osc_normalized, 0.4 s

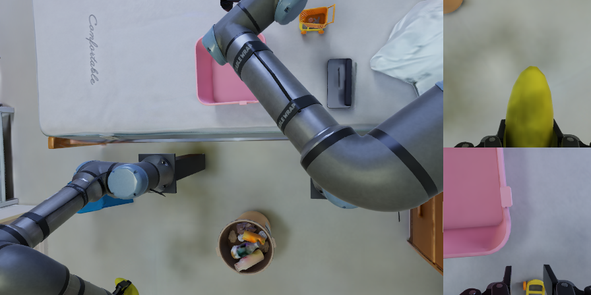R 510 -119 688, -3 -3 -100, 100 -5 -2, 36. L -496 497 527, 0 0 -100, -87 49 1, 46. Camera 151 -197 1535, -4 25 -97, -2 -97 -25

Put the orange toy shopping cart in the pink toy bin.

[-0.076, -0.563, 0.010, 0.011, -0.109, -0.134, 0.18, 0.000, 0.000, 0.000, 0.000, 0.000, 0.000, 0.86]
